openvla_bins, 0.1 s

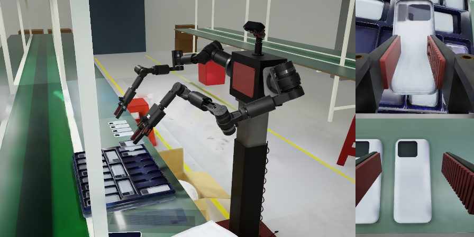R -434 -20 2427, -54 83 9, -34 -32 89, 68. L -229 112 1827, -64 76 12, -42 -47 77, 31. Camera 871, 0 -94 -34

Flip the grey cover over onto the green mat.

128 128 128 128 128 128 207 114 91 129 156 115 133 109
